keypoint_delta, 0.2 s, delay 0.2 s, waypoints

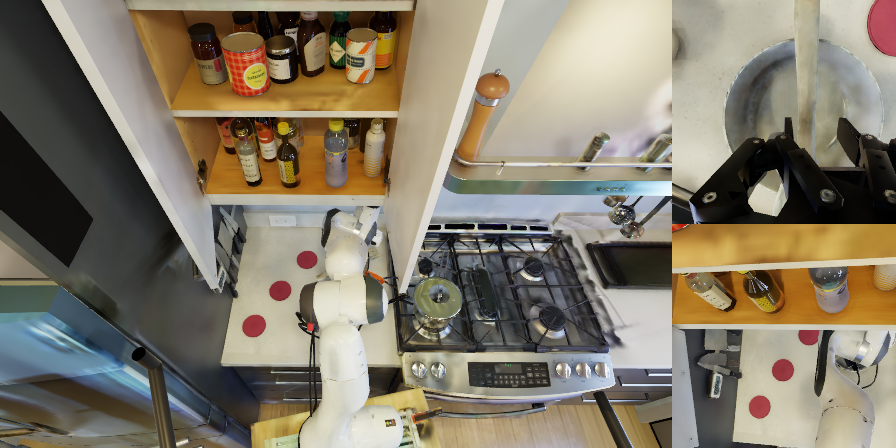R 49 1305 792, -20 97 -9, -45 -1 89, 48. Camera 1407, 0 80 60, 100 0 0

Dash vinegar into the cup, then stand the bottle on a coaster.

R456484465457496506469483520
